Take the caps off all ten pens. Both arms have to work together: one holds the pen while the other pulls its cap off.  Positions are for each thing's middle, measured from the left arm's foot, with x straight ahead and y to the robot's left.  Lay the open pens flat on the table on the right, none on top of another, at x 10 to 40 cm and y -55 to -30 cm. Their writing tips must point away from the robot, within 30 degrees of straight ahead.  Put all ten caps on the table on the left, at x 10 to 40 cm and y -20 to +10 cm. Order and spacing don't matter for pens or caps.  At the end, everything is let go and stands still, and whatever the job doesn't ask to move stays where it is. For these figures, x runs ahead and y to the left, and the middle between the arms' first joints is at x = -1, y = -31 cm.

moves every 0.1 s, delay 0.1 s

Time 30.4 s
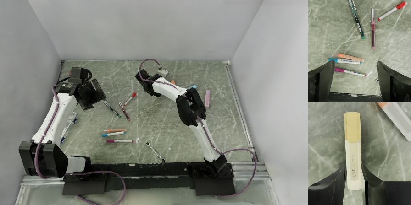C558 R513733411536572560587496451023 L436696369507587549585469542068

R494459472501491503490 L520515508489501501494
R492469458500483502490 L531518513488501501493
R485472457502477503490 L537520515488499501500
R480473462504473506490 L534520516488497501495
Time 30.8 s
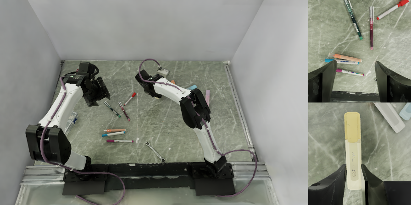C558 R513728402533573560590493458023 L442701374508591540586473542061

R478472468505472507490 L532519516488495502500
R477473470505472508490 L531518516488495502495
R475474471505471508490 L532519515488495503500
R475476468505471507490 L534519506487495503495
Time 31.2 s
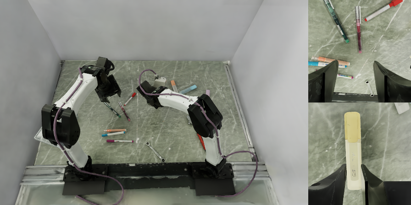C558 R511728388518574565598493481023 L454707382508595532586478545056

R474477467505470507490 L535518496487495503500
R474477467504470507490 L535516483486495503494
R474477466504470507490 L535513475486495504500
R475478466504470507490 L534512471486495504494
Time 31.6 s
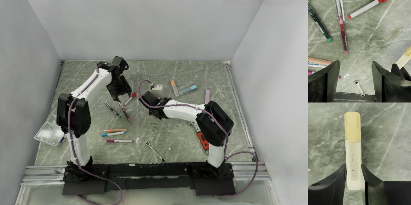C558 R508728375500575566600494507023 L466713384506597523586483548051

R476479466504471507490 L532511470486495504500
R479479476503477507490 L520509475488495504500
R479479480503480507490 L516508477489495504500
R481480484503482507490 L514506479490495504500
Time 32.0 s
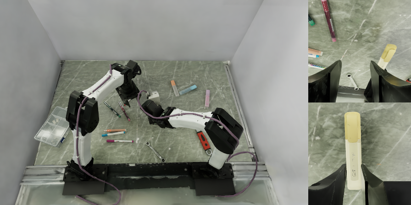C558 R505728364484575564595495530023 L478716378505599514586489551046

R483482482503483506490 L515506480490496503500
R484482482503484506490 L514506480490497503500
R485480490503488506490 L508505482491498503500
R486480492503489507490 L505504483492498503500
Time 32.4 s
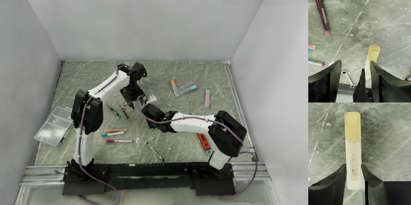C558 R503728358476576561591496542023 L483717376503599510584492553046

R487480494503491507490 L503502484493498502500
R488481492503491507490 L504502484493498502500
R487481491503491506490 L506503484494499502500
R487481492503491506490 L506503484494499502500
